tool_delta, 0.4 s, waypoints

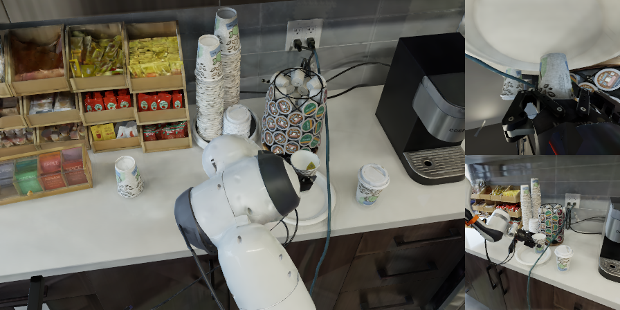R 229 1069 904, 76 42 50, -55 1 84, 80. Camera 1138, 0 74 67, 100 0 0

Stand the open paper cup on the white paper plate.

R500498499500500500499
